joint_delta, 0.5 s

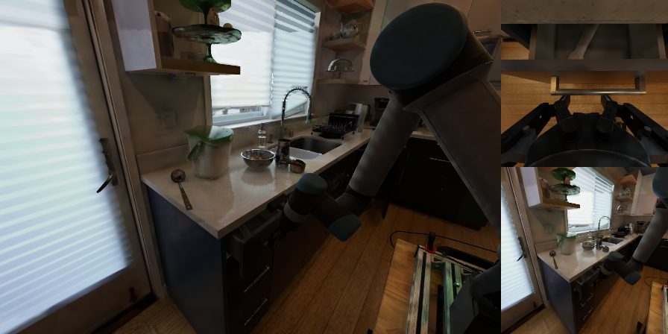R joints -186 -49 128 -189 -88 -5, 546 86 -87, 35 0 -94, 0 -100 0, 64. Camera 238 585 432, 62 -69 -37, -74 -67 2

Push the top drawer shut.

R501528459478505503499
